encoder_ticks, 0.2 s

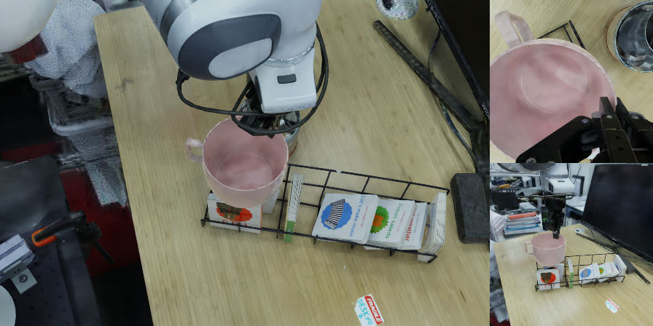R joints 27 2 -22 -126 1 129 63, 531 46 226, -1 0 -100, 86 51 0, 7. Camera 329 -344 957, 17 42 -89, 92 -38 0
2356,2066,1795,610,2057,3512,2768,7

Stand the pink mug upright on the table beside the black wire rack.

2330,2041,1768,579,2045,3521,2725,0
